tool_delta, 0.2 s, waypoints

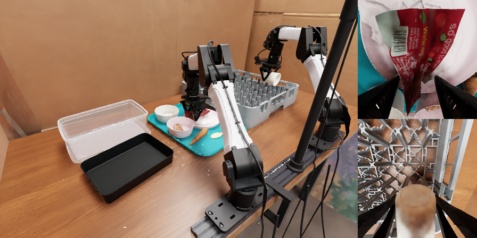R 527 348 1095, -1 99 12, 78 -7 62, 65. L 60 435 786, 0 100 -2, 50 -2 -87, 69. Camera 475, 0 50 87, 100 1 0

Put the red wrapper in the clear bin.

R499500503499500500459 L504500504501500502499
